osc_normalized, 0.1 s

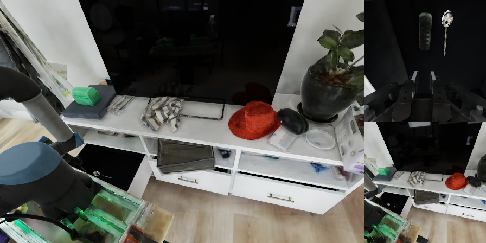R 164 430 -233, 7 -35 -93, 100 7 5, 20. Camera -35 -472 692, 61 37 -70, 43 -90 -10

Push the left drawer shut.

[-0.115, 0.015, 0.049, -0.019, -0.001, 0.017, 0.53]
